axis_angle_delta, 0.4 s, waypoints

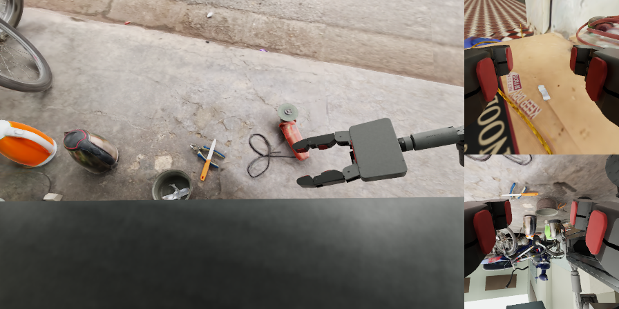R 423 -243 251, 0 85 -53, -100 1 1, 106. L -128 792 56, -73 59 -35, 64 76 -4, 106. Base. Camera 139 1 974, 41 -1 -91, -1 -100 0

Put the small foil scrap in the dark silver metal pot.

right rotation: -0.71 -0.18 -0.68 0.6
left position: 0.0 0.0 -0.6; rotation: -0.51 -0.73 -0.45 0.7
base: 0.0 0.0 0.0
